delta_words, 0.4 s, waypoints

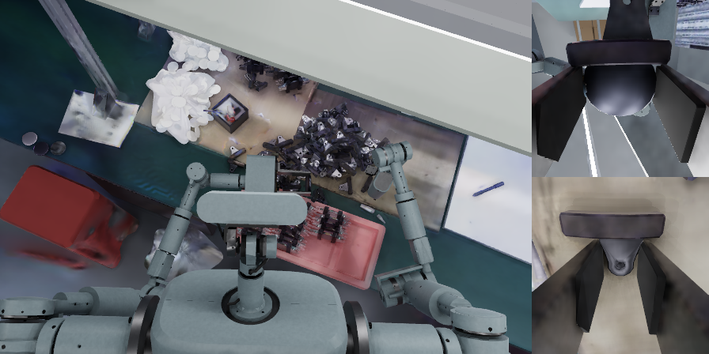R 379 1322 428, 0 100 0, 51 0 86, 25. L 128 1141 376, 100 -1 -4, 4 -6 100, 50. Camera 1339, 1 94 33, 100 -1 0

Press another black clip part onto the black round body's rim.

R up 7 near 1 tipaway 0 close 7 L left 1 down 2 tipaway 35 tipright 1 close 40
